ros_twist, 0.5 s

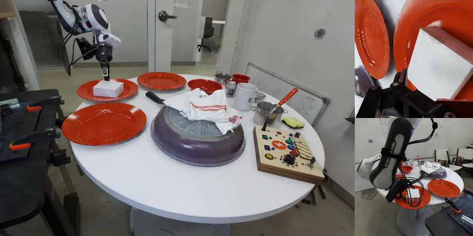R 386 245 50, -10 -72 -69, 10 68 -73, 88. Camera 315 -607 365, 39 76 -52, 90 -42 7

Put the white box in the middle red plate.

twist: {linear: {x: 0.001, y: -0.001, z: 0.000}, angular: {x: 0.00, y: 0.00, z: 0.00}}
gripper: {position: 0.088}
